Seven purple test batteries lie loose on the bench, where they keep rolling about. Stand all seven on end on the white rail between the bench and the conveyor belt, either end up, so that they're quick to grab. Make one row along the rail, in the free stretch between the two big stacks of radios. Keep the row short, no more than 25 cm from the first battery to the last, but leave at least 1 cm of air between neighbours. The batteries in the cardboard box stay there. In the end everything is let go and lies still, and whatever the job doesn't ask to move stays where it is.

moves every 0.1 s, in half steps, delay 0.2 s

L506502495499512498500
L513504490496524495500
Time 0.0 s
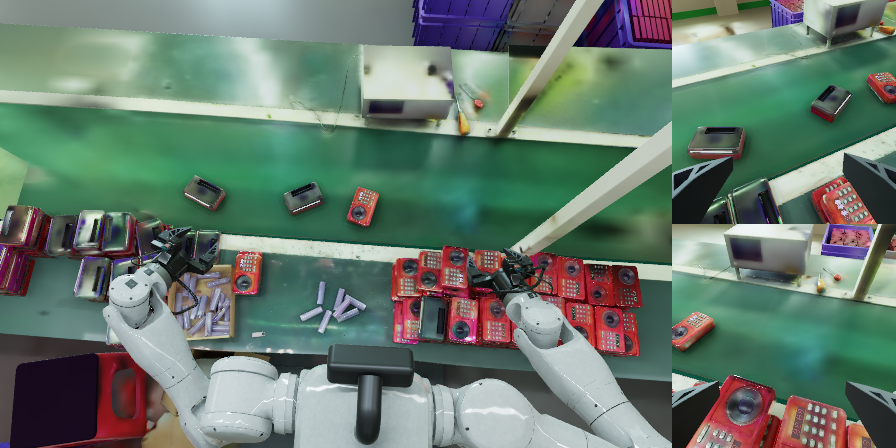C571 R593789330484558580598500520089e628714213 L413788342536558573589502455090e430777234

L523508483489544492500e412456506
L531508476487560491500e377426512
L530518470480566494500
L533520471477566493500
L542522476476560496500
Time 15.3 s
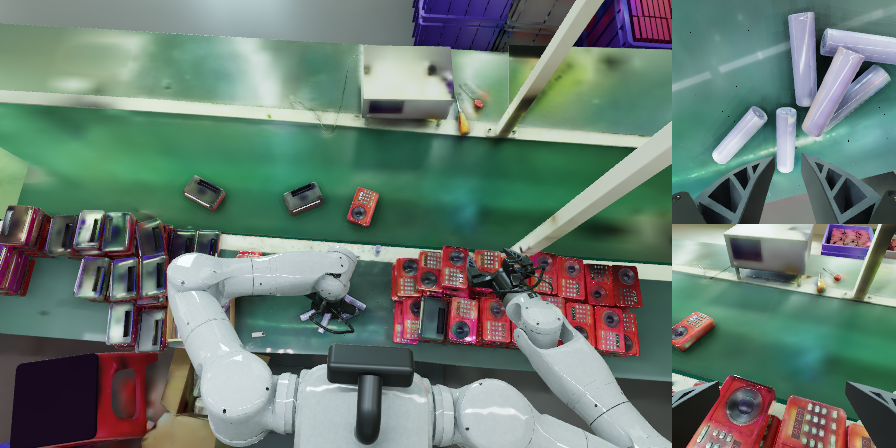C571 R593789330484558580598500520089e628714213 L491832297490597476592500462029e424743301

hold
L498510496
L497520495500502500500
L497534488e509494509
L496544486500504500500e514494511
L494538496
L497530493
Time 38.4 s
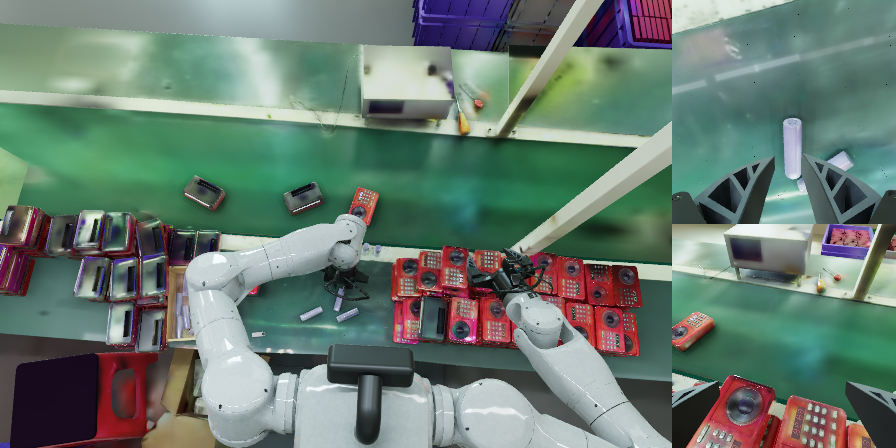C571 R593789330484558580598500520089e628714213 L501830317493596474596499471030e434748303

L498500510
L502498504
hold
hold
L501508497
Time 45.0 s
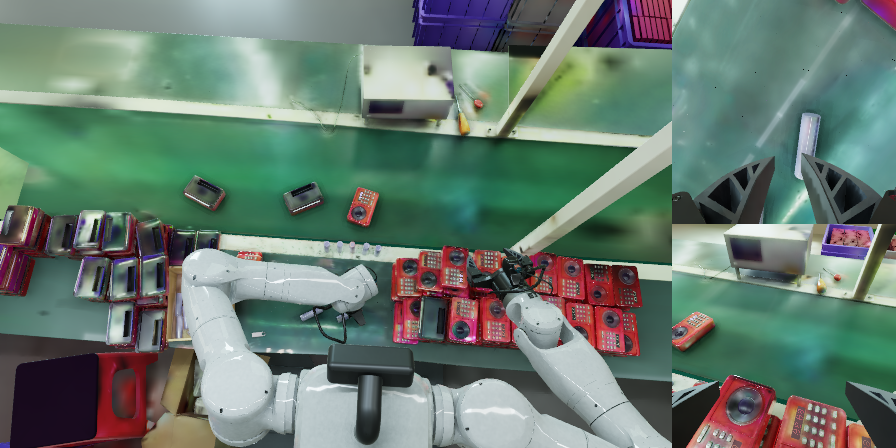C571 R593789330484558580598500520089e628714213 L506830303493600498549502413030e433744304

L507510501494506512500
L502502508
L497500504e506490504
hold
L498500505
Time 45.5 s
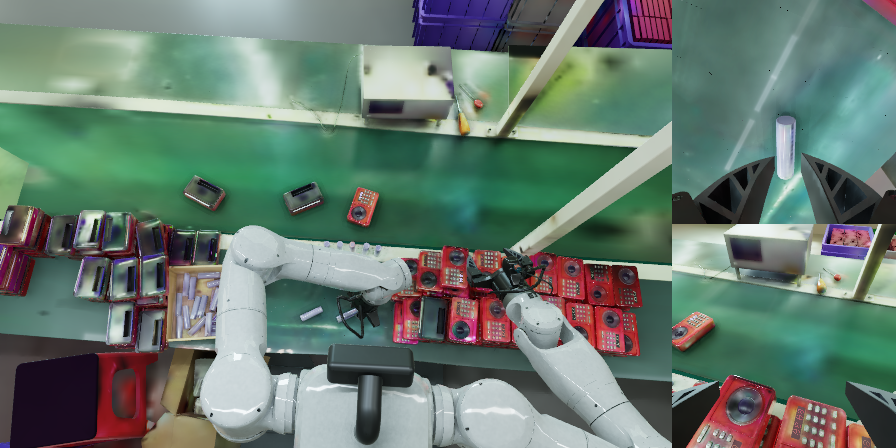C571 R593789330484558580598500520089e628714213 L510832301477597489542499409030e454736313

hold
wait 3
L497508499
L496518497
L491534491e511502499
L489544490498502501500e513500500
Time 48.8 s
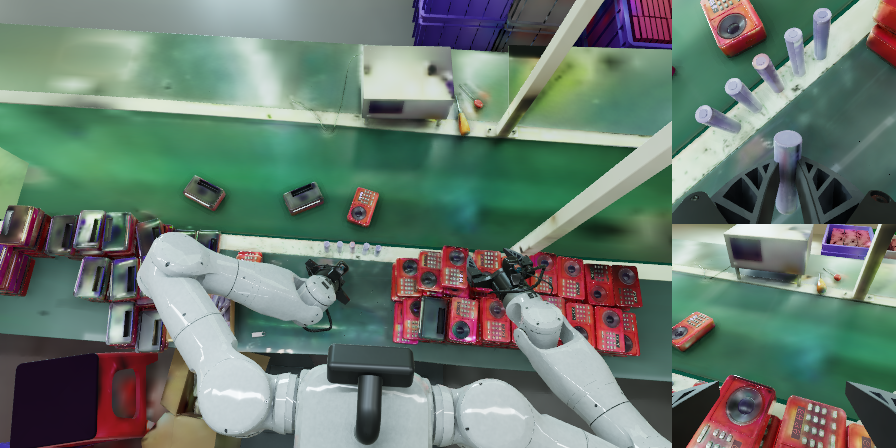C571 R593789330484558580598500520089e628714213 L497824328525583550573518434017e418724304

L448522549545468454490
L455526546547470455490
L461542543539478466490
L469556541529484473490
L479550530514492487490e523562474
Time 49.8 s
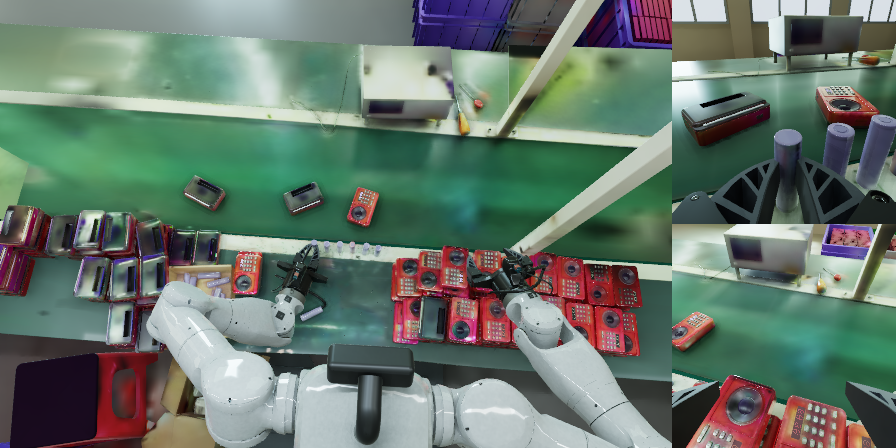C571 R593789330484558580598500520089e628714213 L482833351531526591595500467017e415751287

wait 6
L502502499500500500514
L502502499500500500514
L501502497500500500511
hold
hold
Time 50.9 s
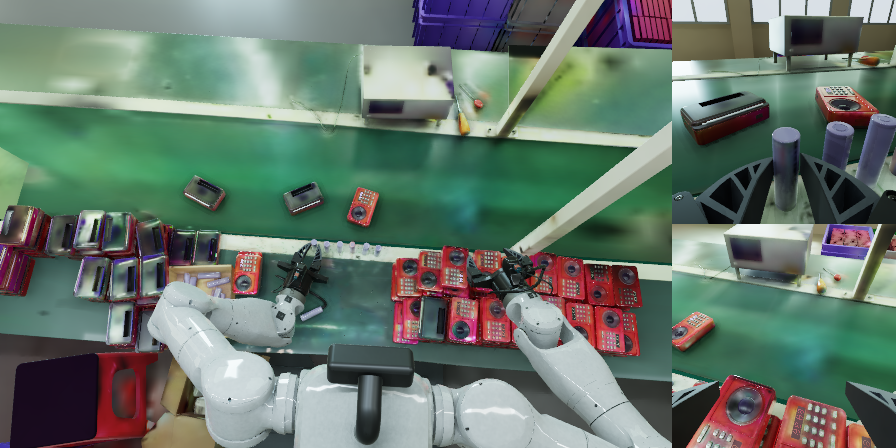C571 R593789330484558580598500520089e628714213 L483833351531526591595500468029e415752287

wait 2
L497492488
L494484478
L494478445492504506500
L492472418484506514500e443464463
L496474413464516531500e427432464
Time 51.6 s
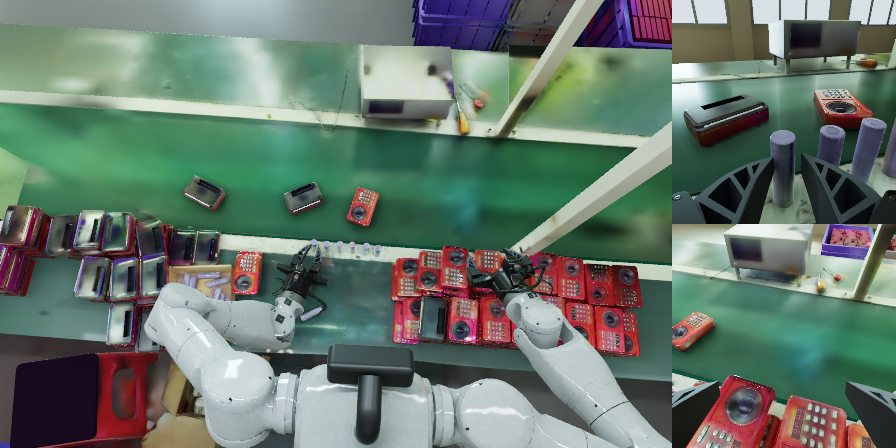C571 R593789330484558580598500520089e628714213 L482831347532527591594501467029e412750286

L498482417444524546500
L504474434442526550500
L510474442443526549500
L517478448445528548500
L522482452445530548500e539490559
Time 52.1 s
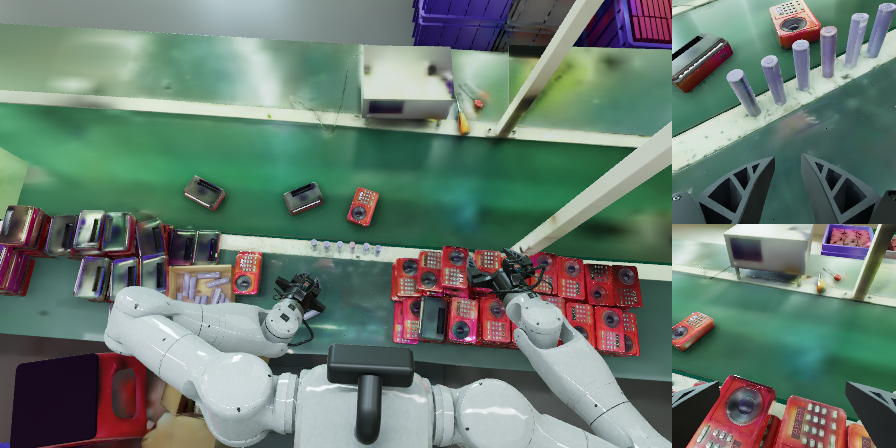C571 R593789330484558580598500520089e628714213 L481830324526574562582516446029e401735283

L526488457443530549500e571504579
L526496457441528548500
L527500467445530548500
L524504475449530546500
L517512485465522534500e637456574
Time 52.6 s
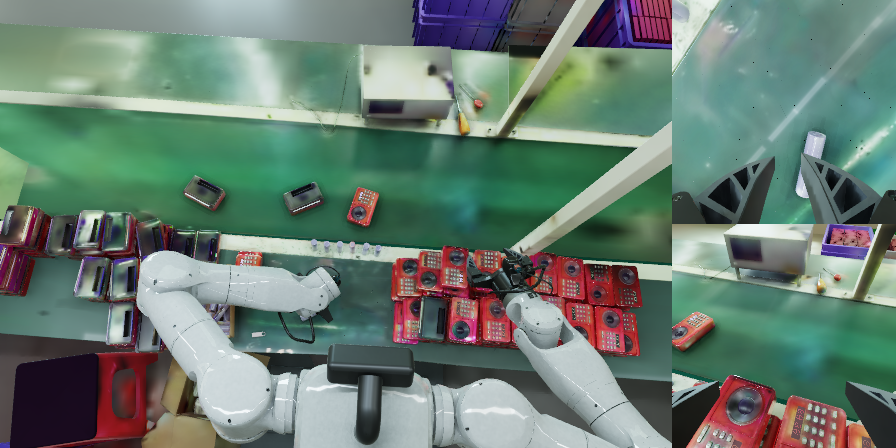C571 R593789330484558580598500520089e628714213 L483830307491599506557510418029e416731300

L511516495481514520500e621436555
L500508504493508512500
L498500514503502505500
L497500504
hold
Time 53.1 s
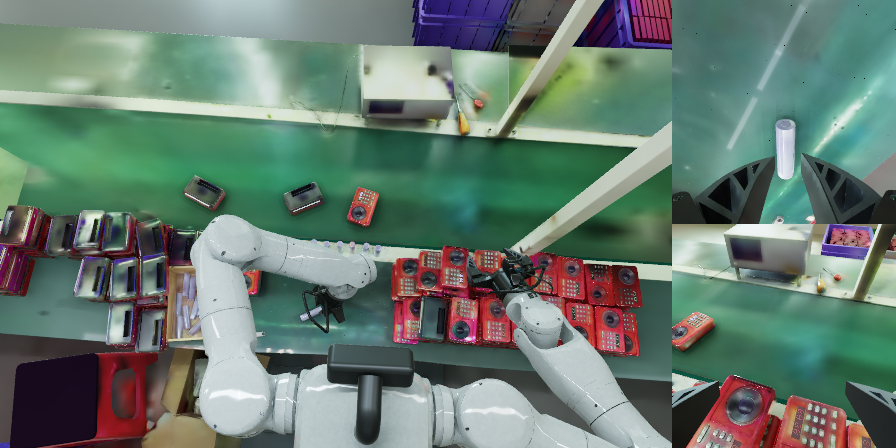C571 R593789330484558580598500520089e628714213 L486832303469594485544500410029e443723315

hold
L495508498
L494518496
L489532492e514502502
L486542489e520502504
L486536498
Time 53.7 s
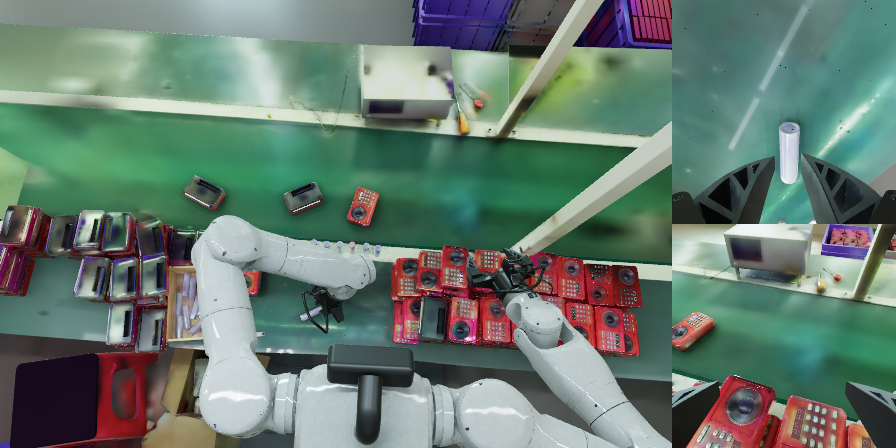C571 R593789330484558580598500520089e628714213 L485835303470594485544500410029e443724315

L489530496
L494522492e522494505
L496514491e530480508
L496504506501504502470
L498500505501502502470
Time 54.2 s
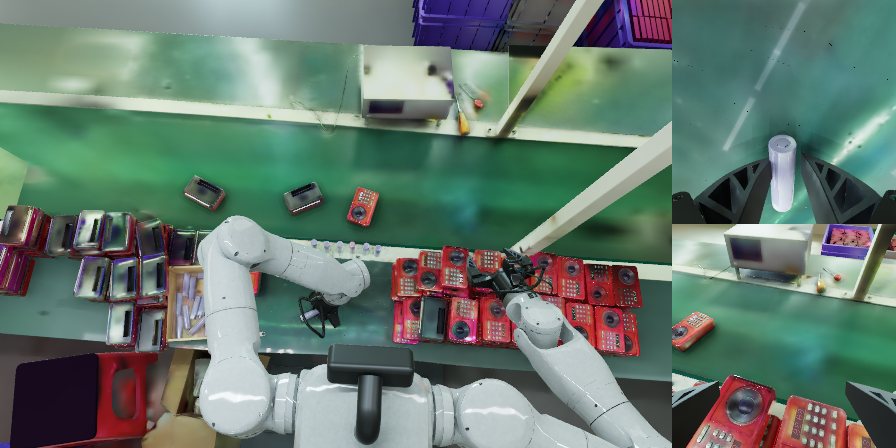C571 R593789330484558580598500520089e628714213 L483842301470594484545500410029e447725316

L501500502500500500483
L501500502500500500483
L500500500500500500483
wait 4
L499484503
L500468504
L494444534515492489490e474426501
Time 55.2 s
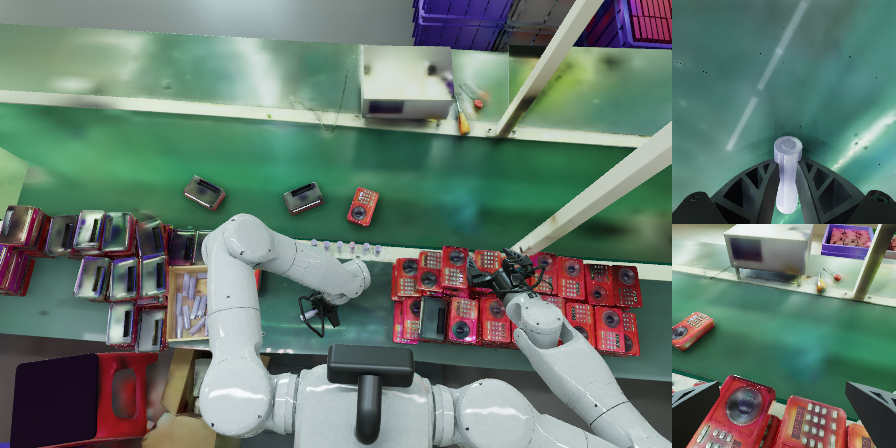C571 R593789330484558580598500520089e628714213 L483842301469594485543500410017e448722316

L492428559529484477490e439404493
L481436576544478471490
L482456575553472462490
L477470564553468457490
L477476564553468457490
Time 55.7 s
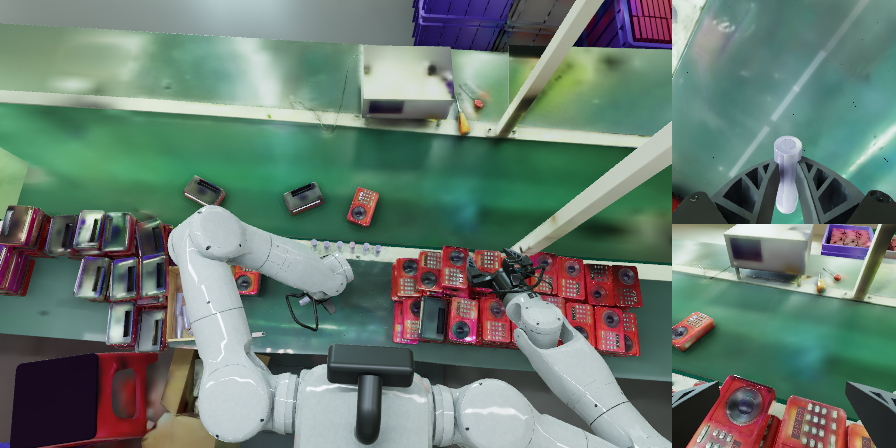C571 R593789330484558580598500520089e628714213 L482829313488599506555512418017e435708313

L475484560551468458490
L476492558550468456490e414556435
L474502552549466459490e435574442
L472510549549466459490
L476516547551468458490
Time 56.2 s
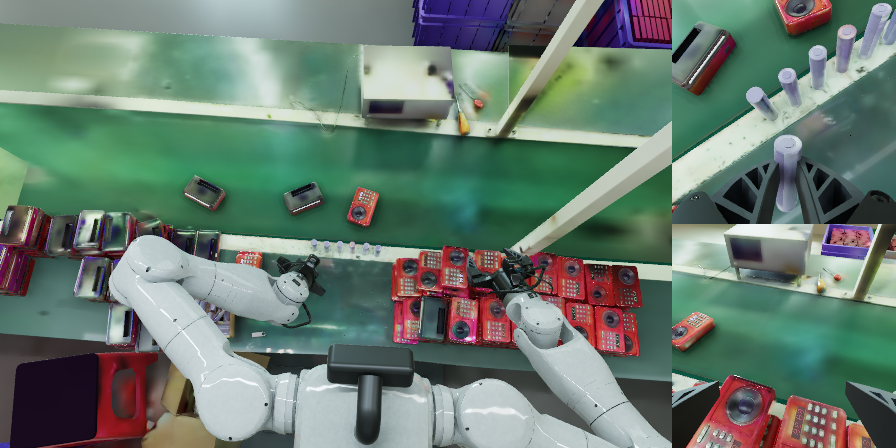C571 R593789330484558580598500520089e628714213 L479823333518581556582519446017e411714300

L477522544549468459490
L483542539539476466490
L487554542532482474490e532604478
L490552527516490488490e518576474
L494548505
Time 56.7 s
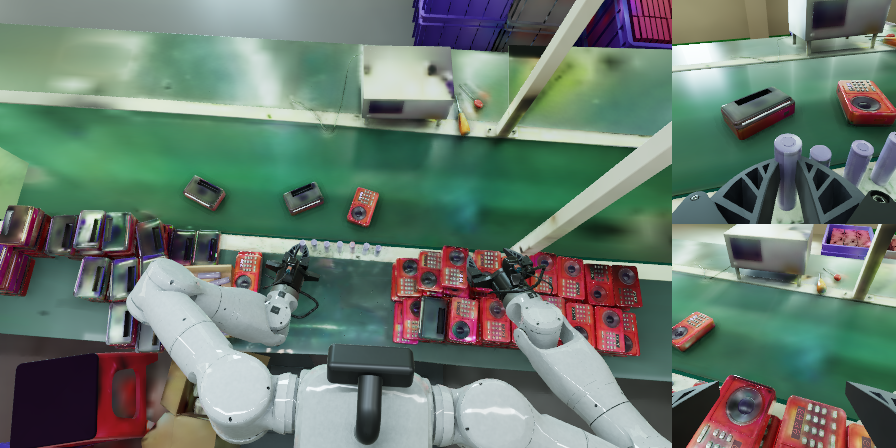C571 R593789330484558580598500520089e628714213 L474825349521538590597502476017e411735295

L499526498
L502510499
L502504499e492510484
Le490508485
L495504498
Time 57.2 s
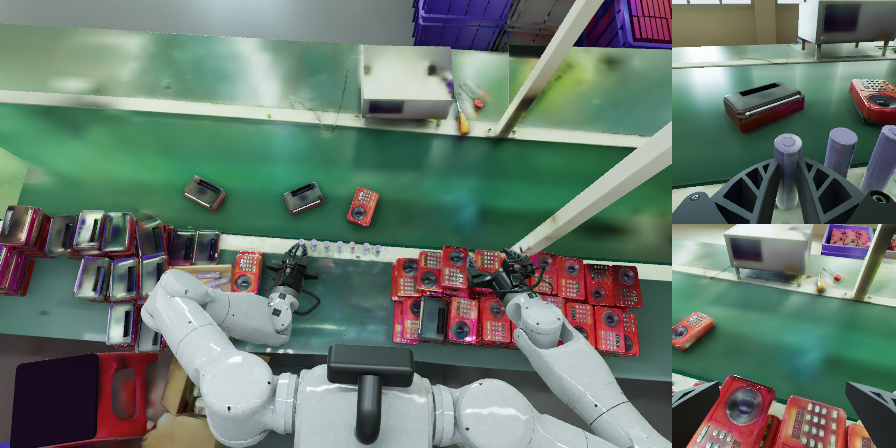C571 R593789330484558580598500520089e628714213 L473832351520534592598500479017e414745292

L496502500
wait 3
L498502501498500501514
L498502501498500501514
L500500500500500500511
hold
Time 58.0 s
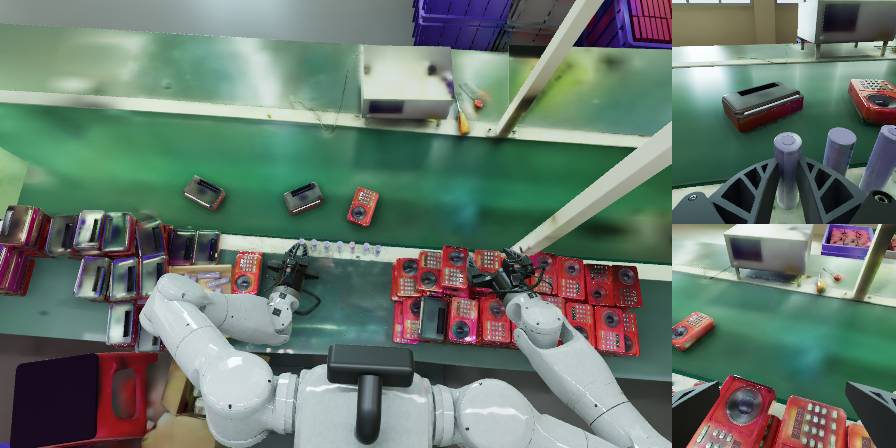C571 R593789330484558580598500520089e628714213 L473833351519534592598500479024e413746290

hold
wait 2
L499490489
L496480478
L488460451492500502500
L482442429486500504500e435456451
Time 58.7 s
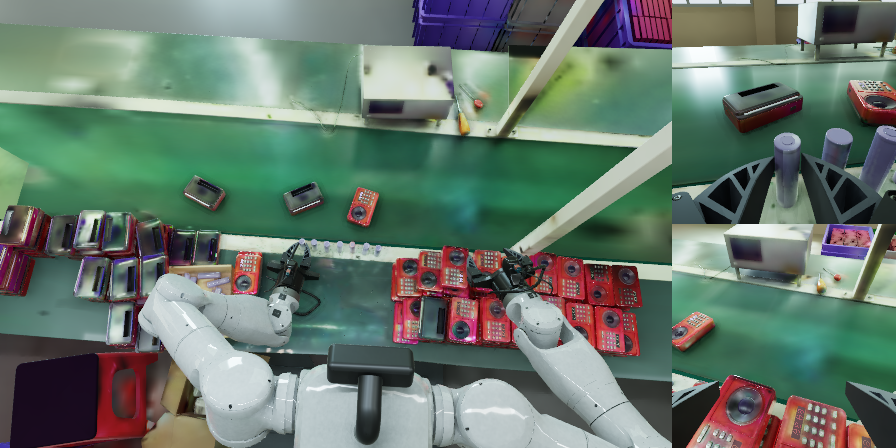C571 R593789330484558580598500520089e628714213 L473831350520534592598500479030e411744289

L479426419464498508500e413420433
L473422415443496511500
L486420447463498502500
L489436477487498500500
L491476486495498503500
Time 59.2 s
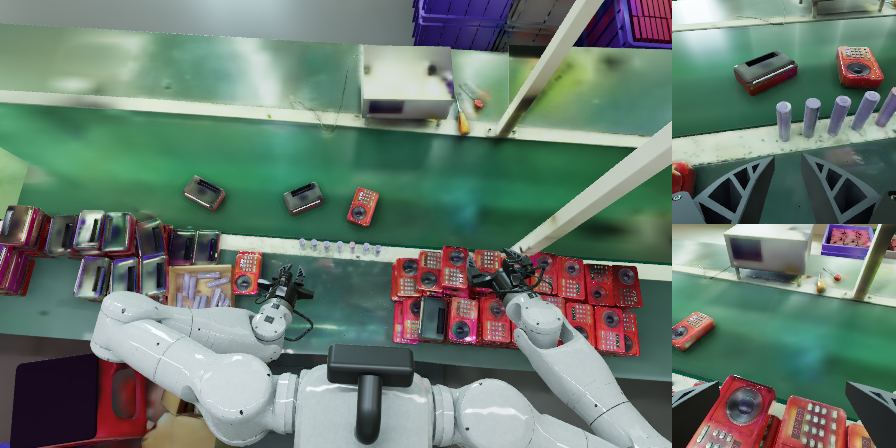C571 R593789330484558580598500520089e628714213 L469817330517561577598501478030e396730278

L497490499
L499498498
L501500497
L500500500
hold
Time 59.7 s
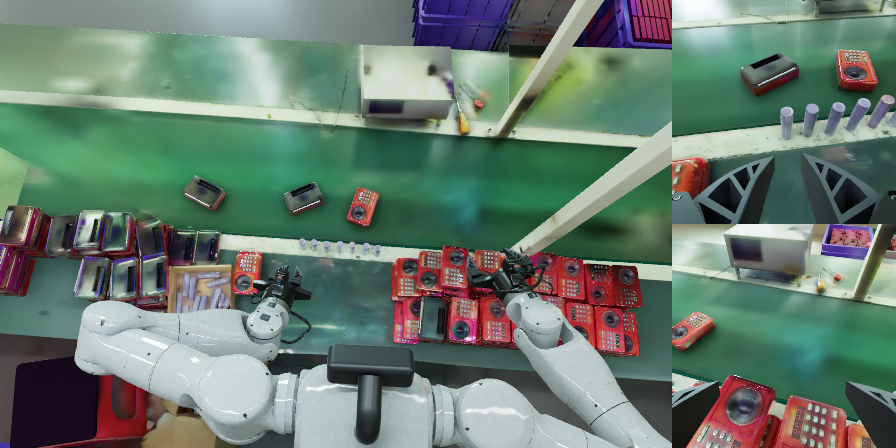C571 R593789330484558580598500520089e628714213 L468812328515564575598500480030e392725273

hold
hold
hold
hold
hold
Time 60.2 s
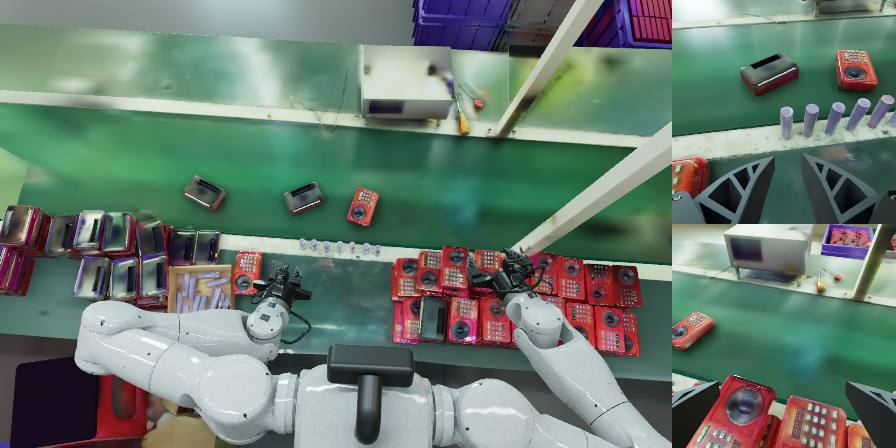C571 R593789330484558580598500520089e628714213 L468812328515564575598500480030e392725273

hold
hold
hold
hold
hold
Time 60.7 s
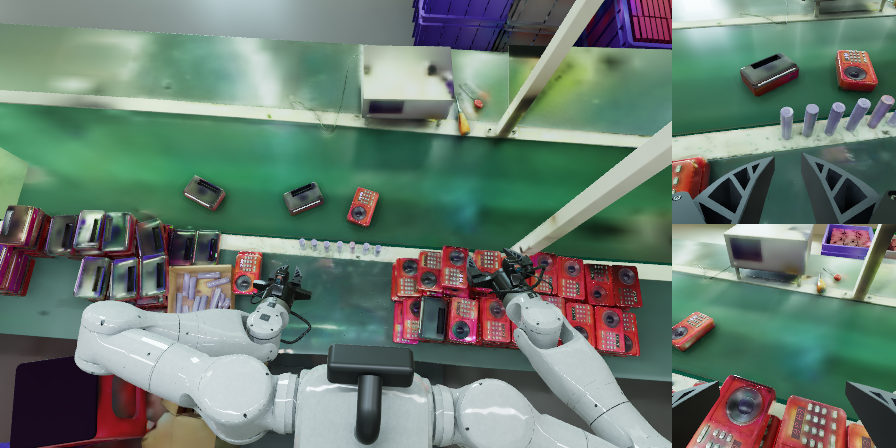C571 R593789330484558580598500520089e628714213 L468812328515564575598500480030e392725273

hold
hold
hold
hold
hold
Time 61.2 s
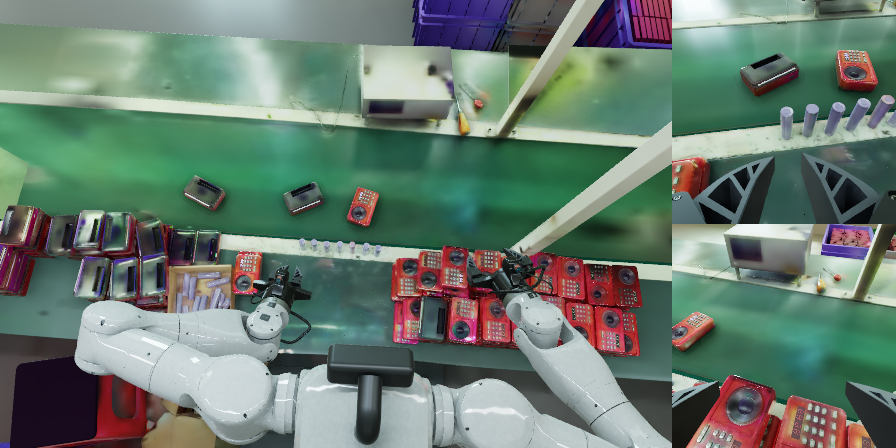C571 R593789330484558580598500520089e628714213 L468812328515564575598500480030e392725273

done
